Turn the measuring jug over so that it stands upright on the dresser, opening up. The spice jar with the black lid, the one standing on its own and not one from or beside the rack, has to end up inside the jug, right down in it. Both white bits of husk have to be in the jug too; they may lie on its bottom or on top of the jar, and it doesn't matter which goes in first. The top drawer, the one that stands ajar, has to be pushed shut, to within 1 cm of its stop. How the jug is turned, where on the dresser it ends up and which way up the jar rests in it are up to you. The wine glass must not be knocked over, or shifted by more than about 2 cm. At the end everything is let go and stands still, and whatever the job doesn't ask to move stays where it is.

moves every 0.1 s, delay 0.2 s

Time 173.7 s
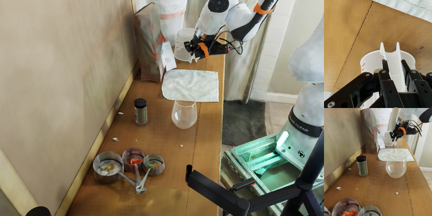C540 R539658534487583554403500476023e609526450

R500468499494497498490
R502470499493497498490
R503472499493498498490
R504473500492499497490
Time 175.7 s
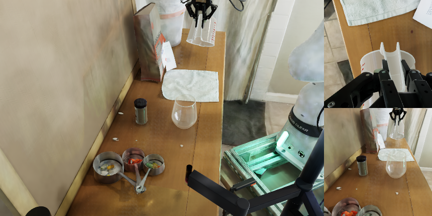C540 R542626536499600495408502540023e610524446

R490486510487525511490
R490487510488525512490
R490487510488525513490
R490487510489525513490
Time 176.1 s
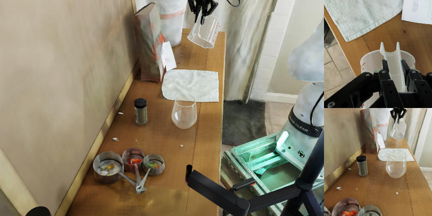C540 R542623538490598486422501562023e610525450

R491487510489525513490
R491488510490525514490
R492488511492525514490
R493489511493526515490
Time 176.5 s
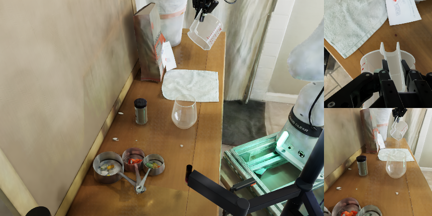C540 R541621539476595481440501580023e612526450

R494490511495526515490
R496492509496526515490
R498492508497526515490
R499493508498526515490
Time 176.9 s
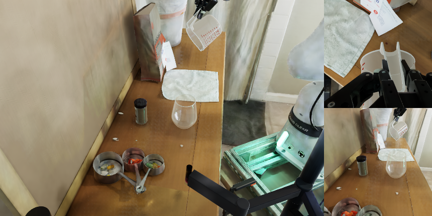C540 R539619543459589481462502592023e614525450

R500493508499527516490
R501494508499526516490
R503495508500526517490
R504496509501525518490
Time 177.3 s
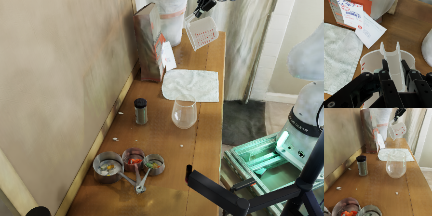C540 R538618545443582490485501599023e615524446

R504497509503523518490
R505500510505521520490
R506502511506519521490
R506507512507515523490
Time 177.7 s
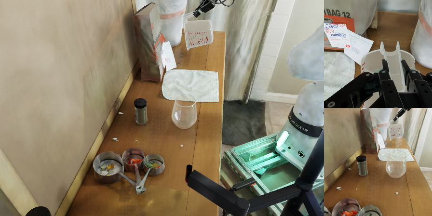C540 R537618547429570505510503599023e615522442

R507511514508511524490
R507514515510507526490
R504516516510503527490
R503513517510501528490
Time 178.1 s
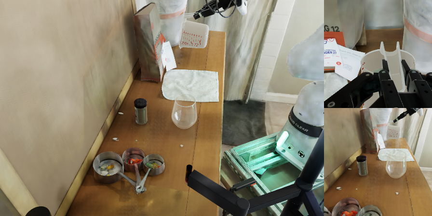C540 R538621549417553519524503597023e615522442

R502509519509501527490
R501512518508502520490
R500516517506502512490
R498516515505502507490
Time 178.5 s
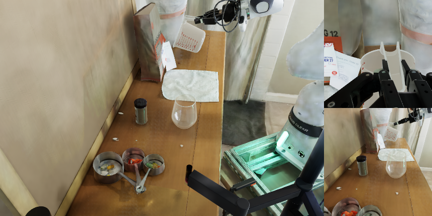C540 R539626550407530522524503597023e618525451

R497513515504502505490
R497508515504502505490
R498506515504502504490
R505503514504502504490
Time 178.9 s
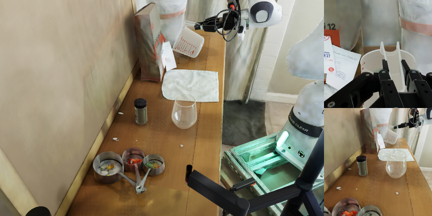C540 R539633550406525523524503597023e619528458

R512504511504503503490
R523505509504503502490
R532507505504503502490
R540509501503502502490
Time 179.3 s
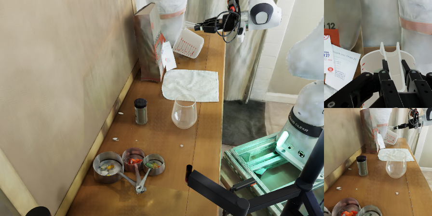C540 R540633550405523522524503597023e620529459

R546512497503502501490
R548515494503502500490
R549519492503502498490
R547523491503501498490
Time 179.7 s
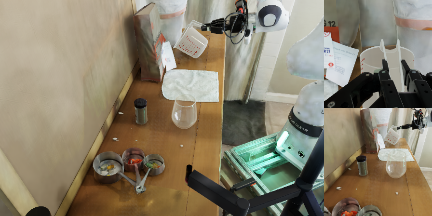C540 R549634550405520524525504597023e623529459

R545526490503501497490
R541529490503501498490
R538531491503501498490
R535533492503500499490
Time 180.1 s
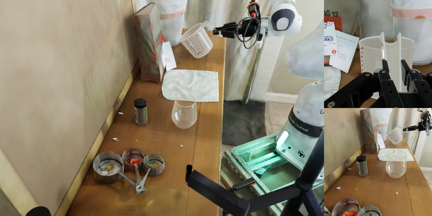C540 R562638547405521524526503597023e626530459

R532533493
R523527496503500501490
R518525498503500501490
R515522499503500501490
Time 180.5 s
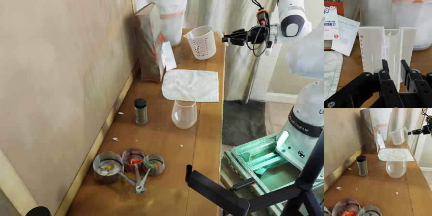C540 R572646544406522525526503596023e630531462

R513520500503499501490
R512518502503499501490
R510514504503500501490
R509512505503500501490
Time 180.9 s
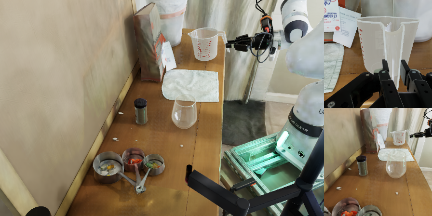C540 R576651542406522525526503596023e632534465

R508512505504500501490
R508512506504500501490
R509512506504500501490
R509513506503500501490
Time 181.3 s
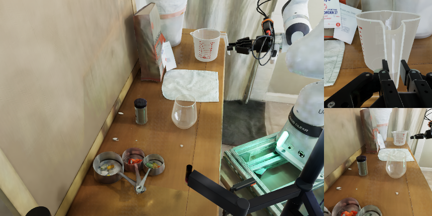C540 R578654541406522525526503596023e633535467

R508511506503500500490
R507509507503500500490
R505507507503500500490
R504506507504500501490
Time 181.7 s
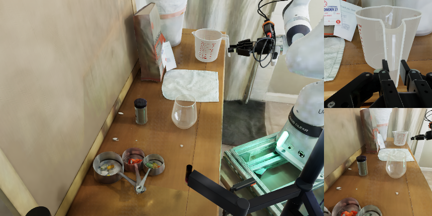C540 R579656541406522525526503596022e634536468

R504505507504500501490
R504505507503500501490
R504505507
R504503506
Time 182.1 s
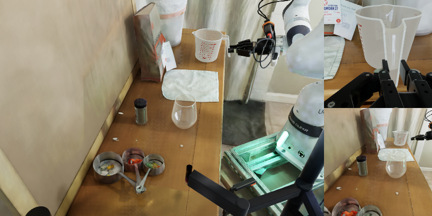C540 R579656541406522525526502597022e634537468

R502502504
R501501502
hold
hold
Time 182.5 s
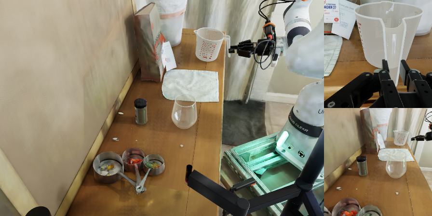C540 R580657543405520525526501597022e636538470

hold
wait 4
R499499499500500499540
R499499500500500499540
R500499500500500499540
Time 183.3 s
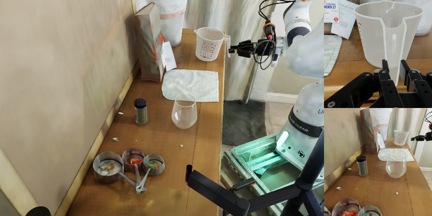C540 R580657543405520525526501597022e636539470

R500499500500500499535
R501498500500501499526
R501498500500501500518
R501498500500500500509
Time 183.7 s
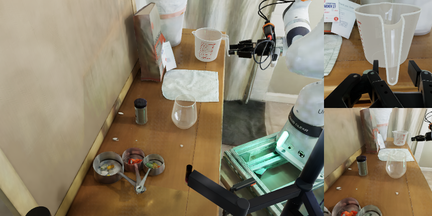C540 R580658543405521525526501597053e636539470

R500498499
hold
hold
hold
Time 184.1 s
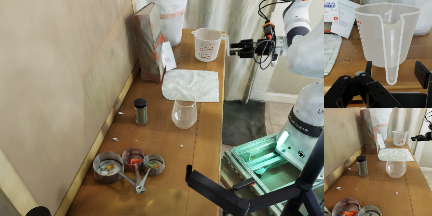C540 R580657543405521525526500597066e636538470

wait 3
R510479495501498498510
R520458492503496497510
R520441482506490493508
R516430473509486490500
R499434460511483487500
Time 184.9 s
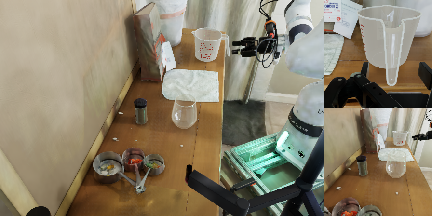C540 R582653542405522523523497597076e635535466

R483442450511481486500
R473457447510482487500
R467470448509484488500
R468480454508486489500
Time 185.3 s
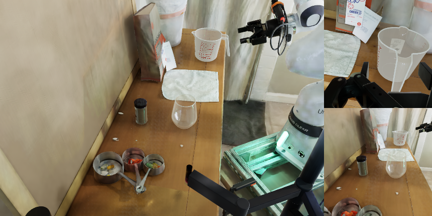C540 R583635533406532510505484599076e630525449

R470487458508487488500
R470491461508487488500
R470491463509487488500
R469492464509487488500
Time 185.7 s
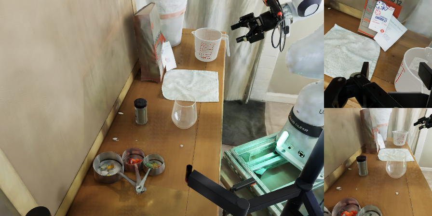C540 R573629519409541498487476596076e623520433

R468493464510487488500
R469493465509488489500
R468494464509487489500
R468495464509487489500
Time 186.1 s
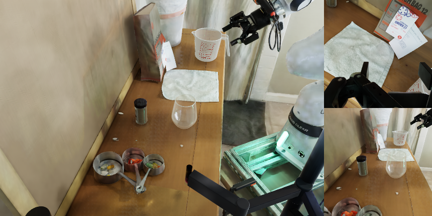C540 R564627508415551490471470591076e618519421

R468496466509487489500
R466496466509488488500
R465496466510487488500
R466497467510487489500
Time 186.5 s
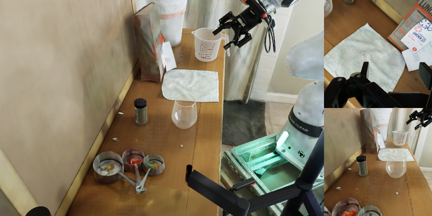C540 R554626498422561484456466583076e615519410

R465497467510487489500
R465498467509487489500
R465498467509487489500
R464498467509487490500
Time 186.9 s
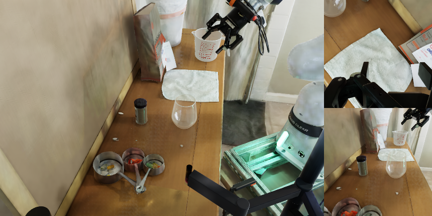C540 R544627488432570480441464572076e614521400

R462498468509487490500
R461498469509487490500
R459498469509486490500
R457497469509486490500
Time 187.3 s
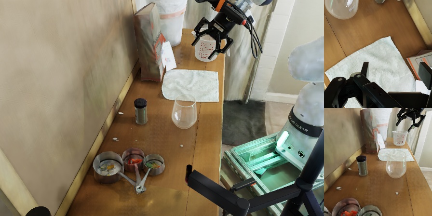C540 R535628477443579478428465560076e614523394

R456497469508486491500
R455497469508486491500
R454498468508486491500
R453498468507486492500
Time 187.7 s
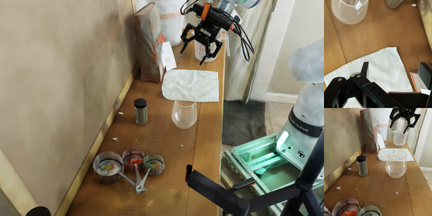C540 R526630468455587480417469547076e613524390

R451500467506485492500
R449501466506485492500
R448501466505485492500
R447502465504485493500
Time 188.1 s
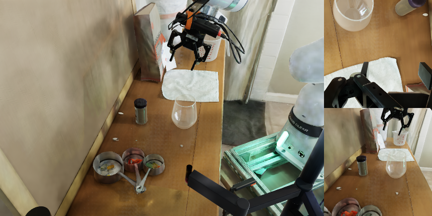C540 R517631459468594484409475532076e612525389

R446502466504485493500
R447502468504486493500
R446502468503486493500
R445501467502486494500
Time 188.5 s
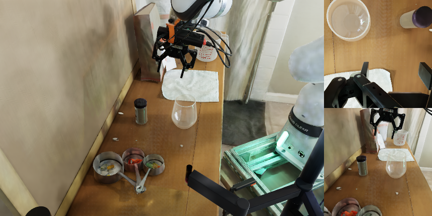C540 R507634450482598490403483516076e607524393

R446499467501487495500
R453493473498490499500
R456490477497491501500
R460487481498492501500
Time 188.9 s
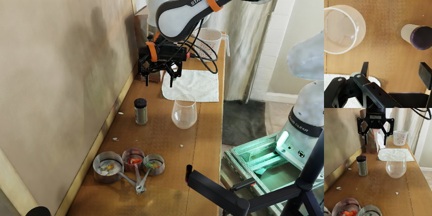C540 R498641442496600498400496502076e600523401

R464488483499493501500
R468488485500493500500
R470487487501493500500
R471486487500493500500
